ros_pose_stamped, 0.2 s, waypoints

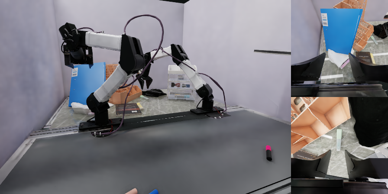R 432 -49 97, 34 13 -93, 29 -96 -2, 52. L 229 390 280, 95 -7 -30, -7 -100 0, 86. Camera -677 316 307, 92 -31 -24, -32 -95 0
right_pose: {position: {x: 0.4322, y: -0.0494, z: 0.0967}, orientation: {x: -0.973, y: -0.142, z: -0.180, w: 0.038}}
right_gripper: {position: 0.0522}
left_pose: {position: {x: 0.2288, y: 0.3898, z: 0.2805}, orientation: {x: 0.807, y: -0.028, z: 0.590, w: 0.020}}
left_gripper: {position: 0.0862}

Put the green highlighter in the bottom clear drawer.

right_pose: {position: {x: 0.4350, y: -0.0507, z: 0.0963}, orientation: {x: -0.974, y: -0.128, z: -0.187, w: 0.024}}
right_gripper: {position: 0.0524}
left_pose: {position: {x: 0.2287, y: 0.3894, z: 0.2799}, orientation: {x: 0.808, y: -0.024, z: 0.588, w: 0.022}}
left_gripper: {position: 0.0868}
